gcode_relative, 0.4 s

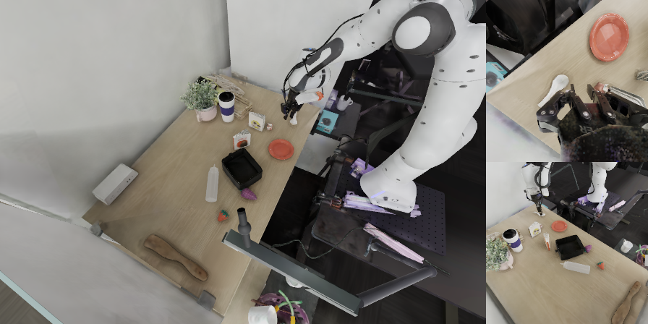R 496 -216 75, 0 20 -98, 62 77 16, 37. Camera 360 616 887, 24 -48 -85, -89 -45 0

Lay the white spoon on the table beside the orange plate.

G91 G1 X-10.5 Y-56.2 Z-4.1 A-6.4 B1.3 C-24.7 S45.2
